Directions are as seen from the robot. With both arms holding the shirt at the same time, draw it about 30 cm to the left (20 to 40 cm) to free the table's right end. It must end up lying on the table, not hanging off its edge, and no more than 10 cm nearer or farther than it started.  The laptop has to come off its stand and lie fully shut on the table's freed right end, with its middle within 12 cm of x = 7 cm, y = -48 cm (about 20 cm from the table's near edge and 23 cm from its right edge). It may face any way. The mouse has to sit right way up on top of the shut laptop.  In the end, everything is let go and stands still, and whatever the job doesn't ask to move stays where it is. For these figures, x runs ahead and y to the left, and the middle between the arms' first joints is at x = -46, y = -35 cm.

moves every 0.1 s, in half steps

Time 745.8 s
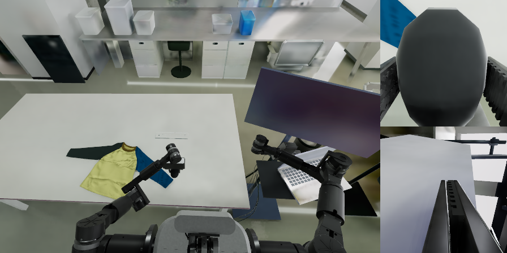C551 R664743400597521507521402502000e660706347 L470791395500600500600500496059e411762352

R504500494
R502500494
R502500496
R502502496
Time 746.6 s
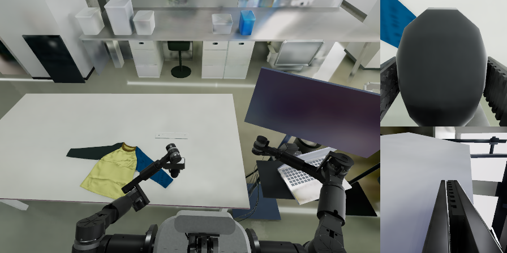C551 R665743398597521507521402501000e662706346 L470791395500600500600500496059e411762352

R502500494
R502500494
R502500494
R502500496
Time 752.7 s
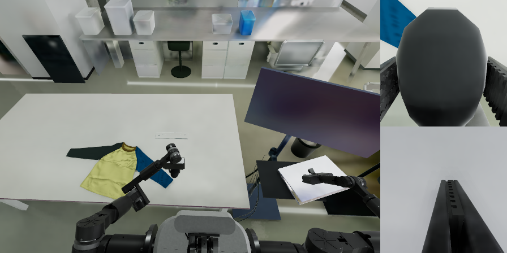C551 R686791383491586550599500517000e705693269 L470791395500600500600500496059e411762352

R510512498
R510512500
R506502504500498500500
R500492508
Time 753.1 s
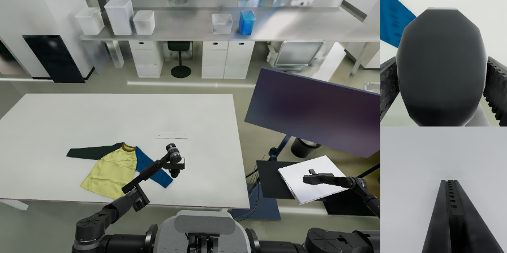C551 R687792383491586550598500518000e705694270 L470791395500600500600500496059e411762352

R497470522500494500500
R492452534500490500500
R495466526
R498488510
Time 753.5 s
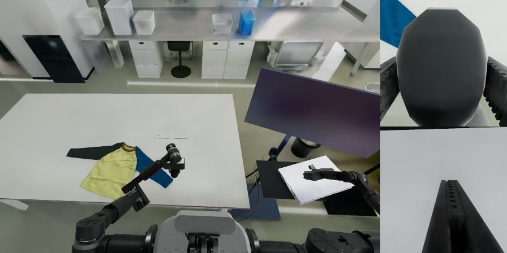C551 R686787387489587549598500522000e705694272 L470791395500600500600500496059e411762352

hold
hold
R504502508e500502506
R517504523e499510518
R532506543e496518536
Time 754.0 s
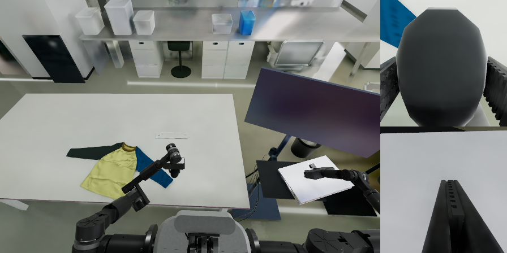C551 R689787391489587549597500522000e704696275 L470791395500600500600500496059e411762352

R545510560500500498500e492524552
R552512574e489530569
R550510582e484532577
R546508584e478530583
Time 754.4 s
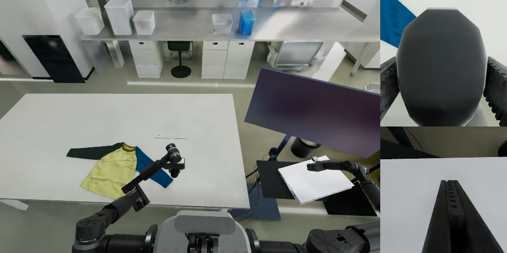C551 R700790403490587548597499523000e703701286 L470791395500600500600500496059e411762352

R540506582500498500500e474528585
R530504579e470524584
R521502569500500504500e470520576
R515498557e473516561
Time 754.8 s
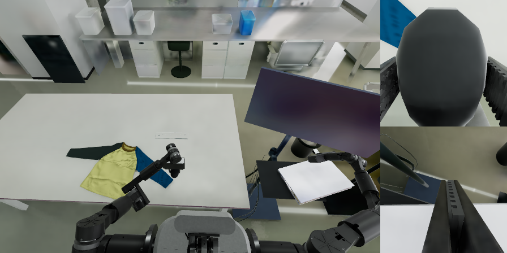C551 R708791418489587548597499524000e697706303 L470791395500600500600500496059e411762352

R510500542502498502500e478510545
R501498526e487504527
R500500510e494502510
hold
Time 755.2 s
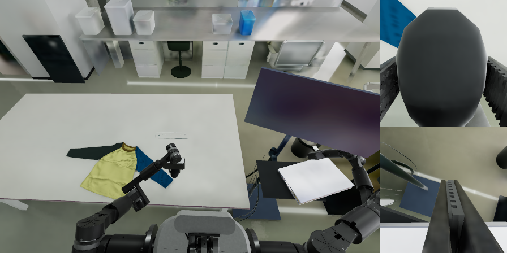C551 R709790424487586549597500525000e694707309 L470791395500600500600500496059e411762352

hold
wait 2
R500512500
R500524500
R498520500
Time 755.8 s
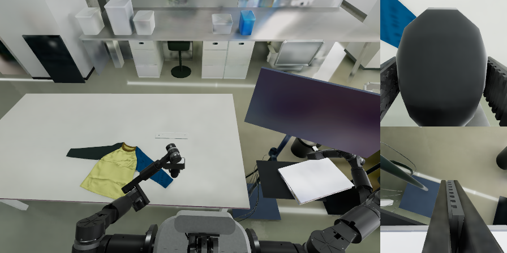C551 R709792425487586549597500525000e693708310 L470791395500600500600500496059e411762352

R498520498
R500522498
R500524498
R498518500
